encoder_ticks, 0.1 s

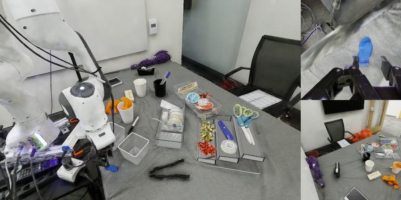R joints -23 13 -18 -159 29 171 -35, 244 -273 59, 0 0 -100, 60 80 0, 40. Camera 256 -729 628, 33 75 -57, 90 -44 -7
1788,2201,1838,239,2382,3993,1655,40

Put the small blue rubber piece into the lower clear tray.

1735,2248,1904,259,2436,4024,1603,40
